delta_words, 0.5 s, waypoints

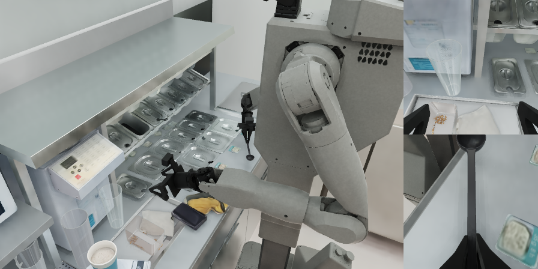R 238 1014 1422, -2 67 -74, -100 0 2, 9. L -157 825 904, -84 39 37, 40 -1 92, 89. Camera 1061, 0 56 83, 100 0 0

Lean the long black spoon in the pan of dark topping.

R left 106 up 115 near 38 tipaway 8 cw 9 tipleft 30 close 9
